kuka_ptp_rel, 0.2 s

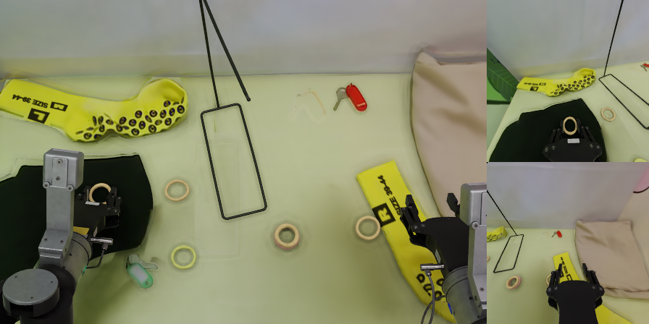R joints -31 16 7 -130 18 40 -4, 403 -260 111, 85 3 -52, 4 -100 0, 51. L joints 15 23 11 -114 -26 43 17, 441 235 37, 76 -2 -65, -9 -99 -7, 33. Camera 154 -5 851, 39 2 -92, 1 -100 -1

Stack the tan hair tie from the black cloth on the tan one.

R: GRIP(52.5)
L: PTP_REL {A1 -0.09, A2 -0.04, A3 -0.16, A4 -0.09, A5 -0.21, A6 0.60, A7 -0.01}
L: GRIP(28.9)
